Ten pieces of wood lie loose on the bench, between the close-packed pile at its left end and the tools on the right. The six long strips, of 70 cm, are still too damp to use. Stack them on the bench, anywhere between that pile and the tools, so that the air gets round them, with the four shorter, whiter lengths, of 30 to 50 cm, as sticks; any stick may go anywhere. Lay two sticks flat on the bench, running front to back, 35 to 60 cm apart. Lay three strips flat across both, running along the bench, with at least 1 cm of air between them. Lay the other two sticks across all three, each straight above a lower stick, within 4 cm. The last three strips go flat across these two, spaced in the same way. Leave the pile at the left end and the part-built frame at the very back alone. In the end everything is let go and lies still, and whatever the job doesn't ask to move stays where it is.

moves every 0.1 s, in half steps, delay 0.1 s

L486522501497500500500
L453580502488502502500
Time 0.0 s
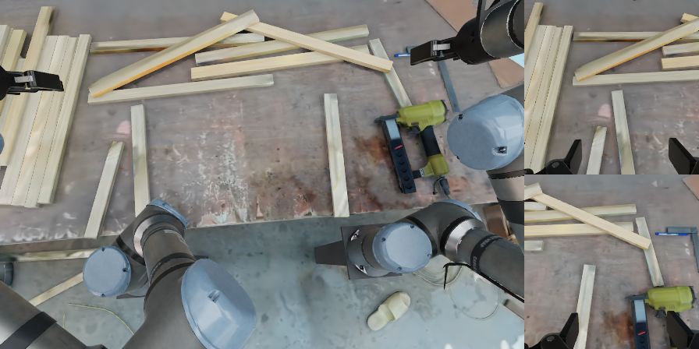C572 R586621354497588547599498510088 L381621338496587548600500507087

L411668497475504504500
L376764479461508506500
L393734478464508506500
L393794450454512504500
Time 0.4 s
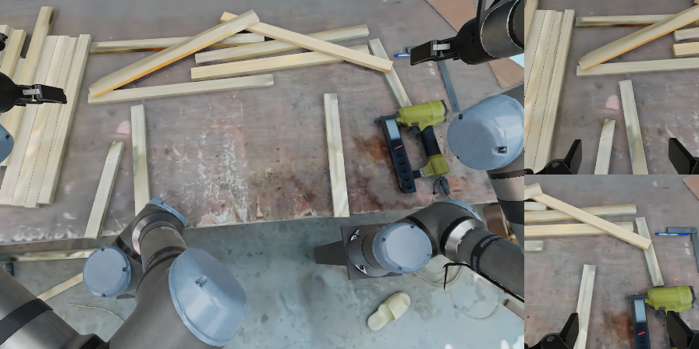C572 R586621354497588547599498510088 L372637338496591541600502505087

L428724455466510502500
L437774422457512501500
L459708433467510501500
L472750402460514499500
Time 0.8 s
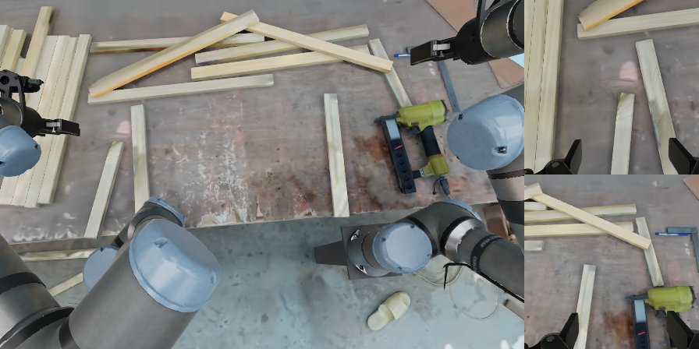C572 R586621354497588547599498510088 L361672331496597523600504500087

L486688419470510498500
L503710395463514496500
L518702385465514495500
L524672396468514495500
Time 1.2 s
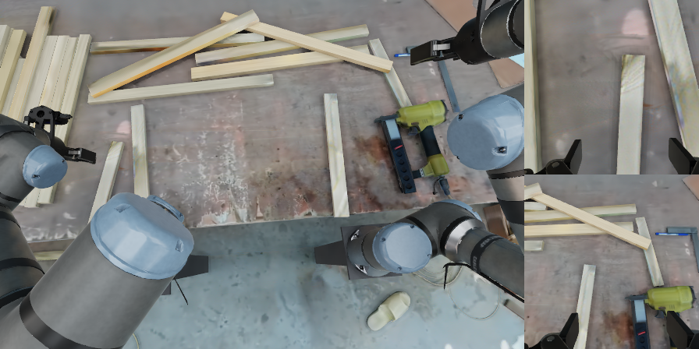C572 R586621354497588547599498510088 L359694322497599511600503495087

L521624421478510495500
L515576449485506497500
L510540471493504498500
L504520486
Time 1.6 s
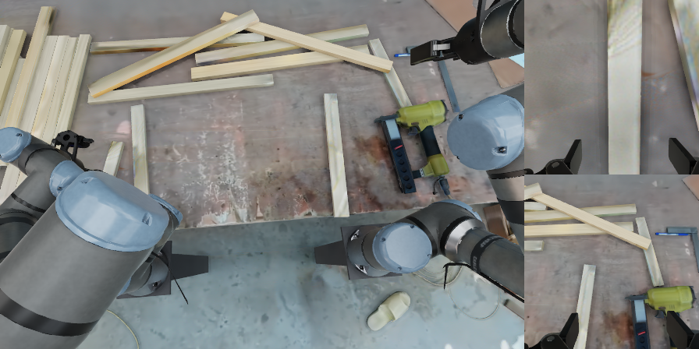C572 R586621354497588547599498510088 L361711311500600500599500490087

L502508493
L502504496
hold
hold
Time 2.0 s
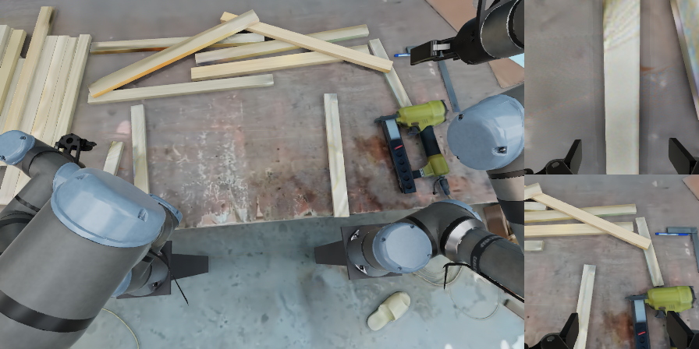C572 R586621354497588547599498510088 L362713310500600500599500489087

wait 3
R486526508496500501500
R453594528485502504500
R408696546471502505500
R413684542473502504500
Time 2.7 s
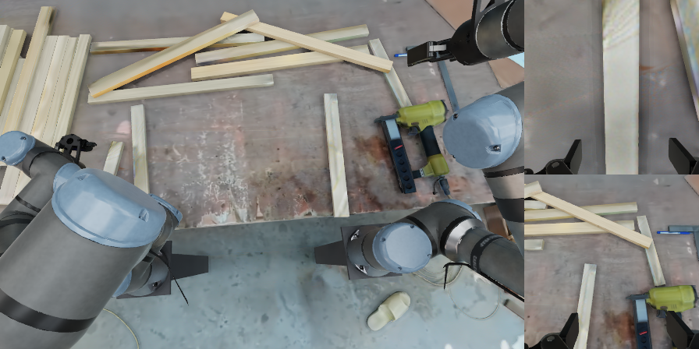C572 R584625356496589545600499510088 L362713310500600500599500489087

R386772530460504504500
R412714515468504502500
R398790485457508501500
R424726479466506499500
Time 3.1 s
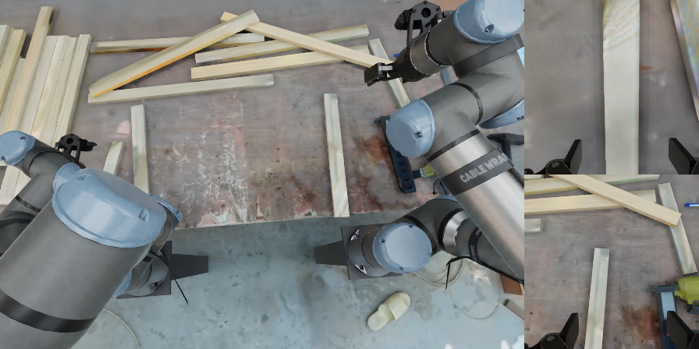C572 R572653360495594532600502508088 L362713310500600500599500489087

R421784443456508497500
R445718447466506496500
R450750412461510496500
R468686425471508495500
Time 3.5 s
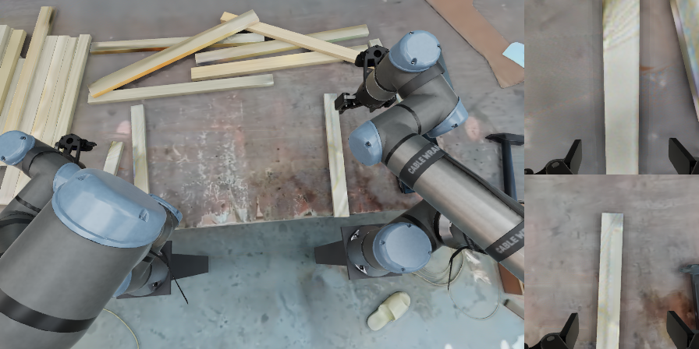C572 R563683356496598517600503505088 L362713310500600500599500489087

R477692408468508495500
R488658415472508494500
R493614434481506495500
R498574456487504497500
